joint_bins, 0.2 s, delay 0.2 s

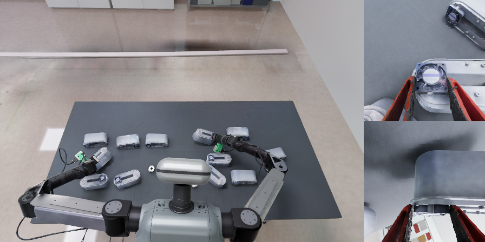R joints 21 137 -83 -43 -44 -103, 583 -208 92, 55 32 -77, -1 93 37, 38. L joints -11 93 -53 63 71 -113, 344 568 106, 44 44 -78, 77 -64 8, 39. Camera -129 7 1303, 57 1 -82, 5 -100 2

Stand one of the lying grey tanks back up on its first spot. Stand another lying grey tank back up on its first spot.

129 127 124 138 129 94 0 142 128 132 160 126 125 0
